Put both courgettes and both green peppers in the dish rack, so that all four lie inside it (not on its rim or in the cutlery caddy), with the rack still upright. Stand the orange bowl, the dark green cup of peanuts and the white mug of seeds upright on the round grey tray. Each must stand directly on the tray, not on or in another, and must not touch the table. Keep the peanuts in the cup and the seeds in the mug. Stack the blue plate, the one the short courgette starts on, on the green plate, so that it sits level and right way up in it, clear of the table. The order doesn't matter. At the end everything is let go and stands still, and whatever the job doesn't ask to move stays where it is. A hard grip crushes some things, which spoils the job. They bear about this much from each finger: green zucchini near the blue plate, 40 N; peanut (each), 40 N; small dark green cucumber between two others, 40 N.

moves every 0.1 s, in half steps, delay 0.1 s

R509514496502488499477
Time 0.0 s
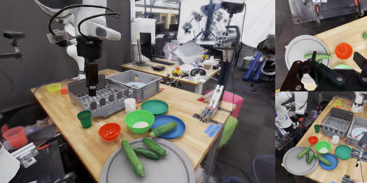C525 R460548353484598487460506591089e369439313

R518528495501474497477
R532552490505458496481
R541564489507444495491
R548572486507438495500
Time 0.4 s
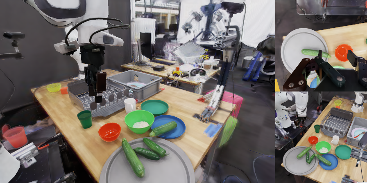C525 R464555351489598486439504579065e373439315

R548574486507436495500
R549574488509436496500
R550574485509438496500
R550572485508436499500
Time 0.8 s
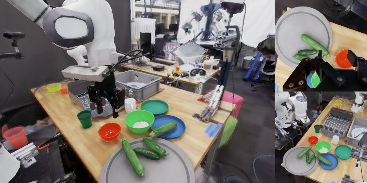C525 R474571348498599488409503542065e384439319

R548574490508436499500
R550572490510436503500
R549572488510436503500
R546566491510442503500
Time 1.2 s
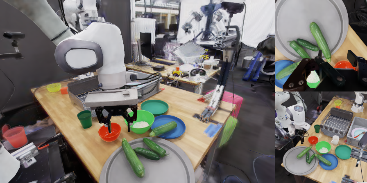C525 R483586345501600494400501494065e399441326

R544562492510446503500
R532544494505460502500
R525528497503476501500
R508510503503488501500
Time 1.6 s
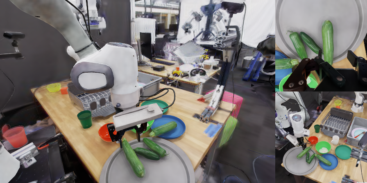C525 R490597343500600498408500460065e412447334

hold
hold
hold
hold
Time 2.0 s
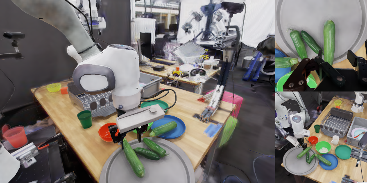C525 R491598343500600500410500457065e414448334

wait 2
R504520499500498500500
R505542496500494500500
R509574495499494498500
R509590496499494498500
R508574499
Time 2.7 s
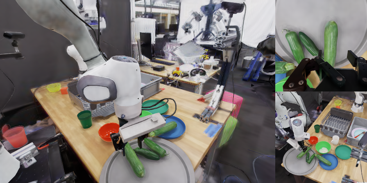C525 R491609343500600499411499454065e421452337

R507552502
R505528502
R501526502
R502520499499500498460
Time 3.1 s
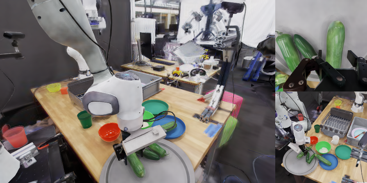C525 R492619343500600499412499453065e430459339

R502510499501500497460
R502500499502500499460
R501500497500500500460
R502500499500500500460
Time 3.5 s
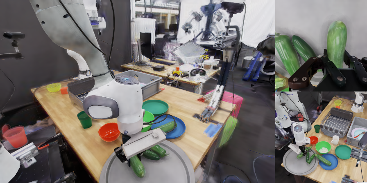C525 R492621343500600500412500453040e432461339

R500500500500498500461
R500500500500498500461
R500498500500500500461
R500474500
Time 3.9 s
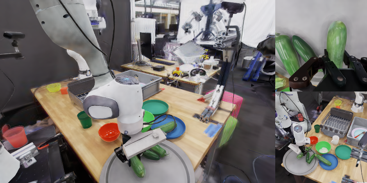C525 R492621342500600500412500453039e431460339

R500450500
R497414499
R495398498
R495418498
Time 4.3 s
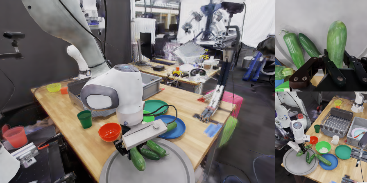C525 R493610343500600500412500453039e424454337

R495446498
R497484497
R499496498
hold
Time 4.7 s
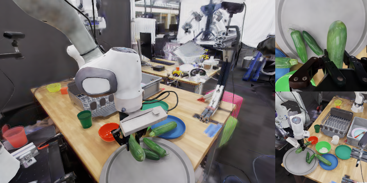C525 R492600343500600500412500453039e415448334

hold
R486492520498506501490
R475486540496510501490
R453476574497518503490
R442472589498524505490
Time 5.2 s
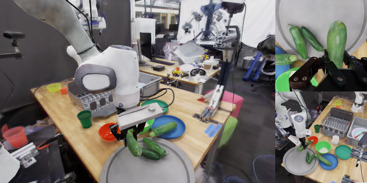C525 R489599349499600499409499459039e413447335

R435468598496526506490
R434468602496528506490
R434468600496528506490
R435470600498528507490
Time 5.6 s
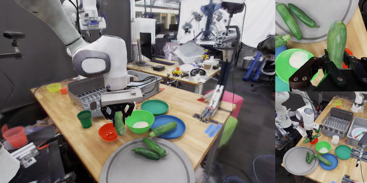C525 R475593370494600497403494478039e404444337

R436468602498528507490
R435468604498528507490
R433468605498528507490
R435470604500528506490
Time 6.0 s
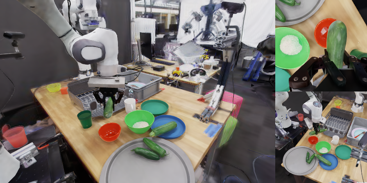C525 R461586391489599497401489499039e399443338

R435474604500528506490
R436476606501528508490
R435484609501528508490
R436492608501528508490
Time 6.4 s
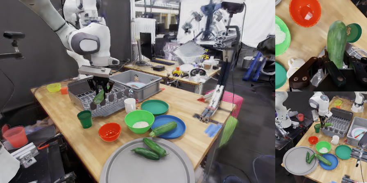C525 R447581414484599501403484520039e396443342

R434500607501528508490
R433504609501530508490
R435510611503530507490
R438516612502530506490
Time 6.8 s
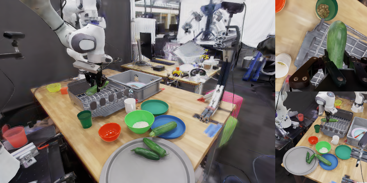C525 R433581436479598505411479540039e397446351

R437522610502530506490
R437524610505530507490
R439524609505530507490
R440524606505530507490
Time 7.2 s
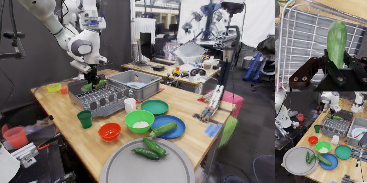C525 R420585458477596512423474559039e398453363

R441542604504526505490
R443560597506522504490
R461576566503514503490
R476572543503506501490
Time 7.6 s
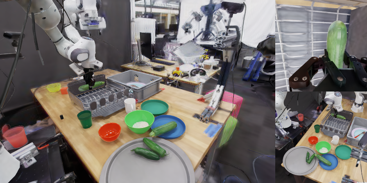C525 R407596478476595519436470570039e398462375

R490550519
R492532514
R493520509
R495520510
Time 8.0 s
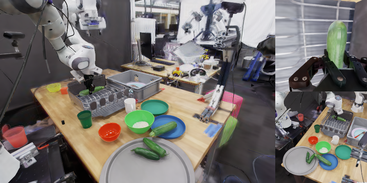C525 R404606482476595519437470571039e399470382

R497514508500500500514
R498506505500500500512
R501500502500500500512
R502502499500500500505
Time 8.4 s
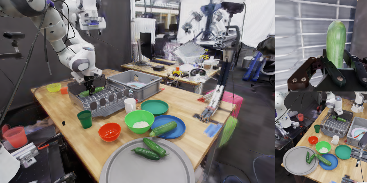C525 R404608483476595519437470571048e399471383

hold
hold
R506480493
R511456489
R534424472499494498487
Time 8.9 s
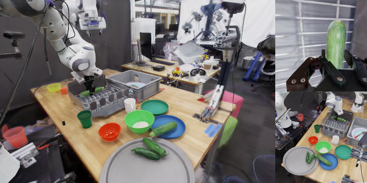C525 R405606483476595520437469571051e399470382

R553412458497490497487
R584432446494484496491
R598456443494476496500
R610476445495474493500
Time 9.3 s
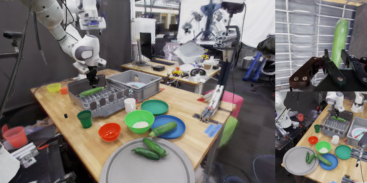C525 R418591474477596515429473565038e400461373

R608476448495474491500
R604472447496472491500
R604474447497472493500
R610478447497474493500
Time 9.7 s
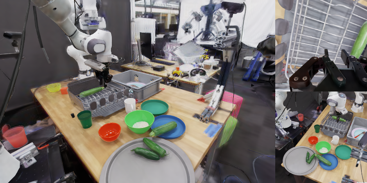C525 R441586463481598508416479550038e406459368

R610480447495474491500
R609486450496472491500
R609496450498472490500
R610510447499474492500
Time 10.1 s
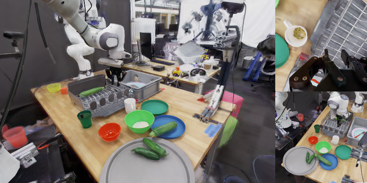C525 R465582452486599503406486533038e412460365

R608520448499474492500
R597536456499476492500
R586548463499478492500
R556544479500486496500
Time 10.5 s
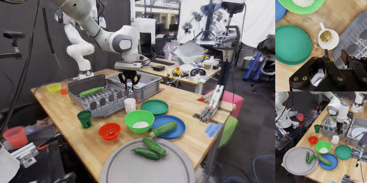C525 R487587441492600500401492515038e420464364

R536530488501492497500
R515508499
hold
hold
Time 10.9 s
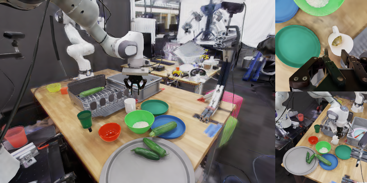C525 R494592438493600500401494509038e424468365

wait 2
R499526498
R499552496
R497570497
R497566499
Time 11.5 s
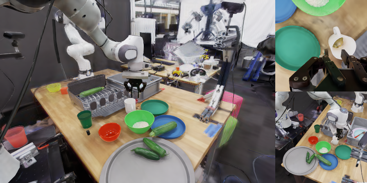C525 R493599438493600499401494509038e425471366

R498542501
R500532500
R501518502500500500463
R501510502500500500463
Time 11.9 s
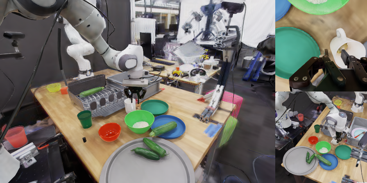C525 R493609437494600499401494509036e428475368

R501502502502500499466
R500500500502500499476
R499500498500500500486
hold
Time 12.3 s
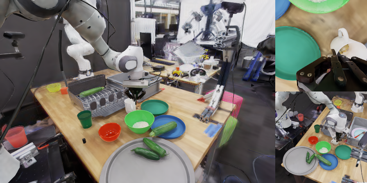C525 R493610438494600500401494509004e428476369

hold
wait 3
R501480497
R502460495
R503434490
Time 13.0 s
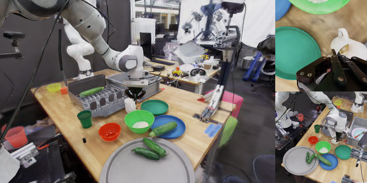C525 R493607437494600500401494509004e427475368

R500426489
R499444492
R500464494
R500490496
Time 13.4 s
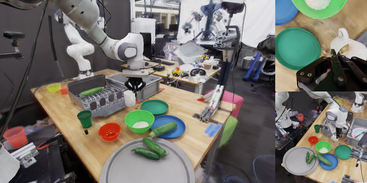C525 R494594436494600500401494509004e424468364

hold
hold
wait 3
R500490478
R500480455
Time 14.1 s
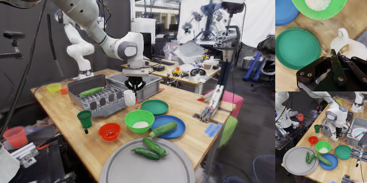C525 R494593435494600499401494509004e423466362

R499470415
R497470392
R497482375
R497490375
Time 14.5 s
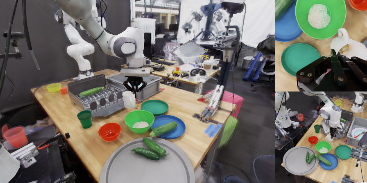C525 R494587416494600499401494509004e420458354

R497498375
R498496377
R497498375
R497500375
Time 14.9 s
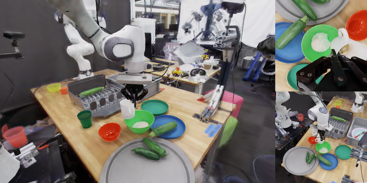C525 R494586389494600499401494509004e415450343

R497508375
R500512376
R500518378
R500522378
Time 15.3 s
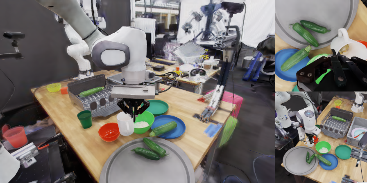C525 R493588362494600499401494509004e412447334

R501526380
R501526380
R502536388
R501548397
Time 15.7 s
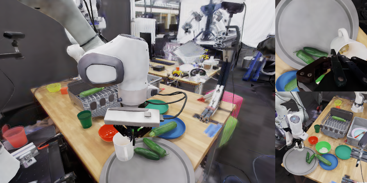C525 R493593336494600499401494509004e413447329

R503558441
R505558479
R505546507
R506536504
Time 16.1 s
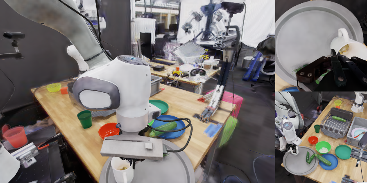C525 R493604325494600499401494509004e421450327

R505518496
R504510500
R503506501502500499524
R503506501502500499524
